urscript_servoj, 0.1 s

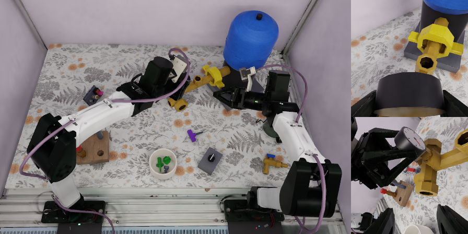R joints -3 75 52 -17 -66 15, 321 -172 251, 37 89 -27, 48 -43 -77, 38. L joints -43 101 82 -11 -3 -2, 393 -52 240, 67 -55 -50, -63 -78 0, 54. Camera -161 4 956, 49 -4 -87, -1 -100 4
servoj([-0.0493, 1.3108, 0.9160, -0.3039, -1.1473, 0.2618]) # right
rq_move(152) # right
servoj([-0.7560, 1.7678, 1.4283, -0.1846, -0.0585, -0.0365]) # left
rq_move(108) # left

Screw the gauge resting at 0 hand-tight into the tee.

rq_move(150) # right
servoj([-0.7049, 1.7598, 1.3852, -0.1385, 0.1524, 0.0886]) # left
rq_move(220) # left
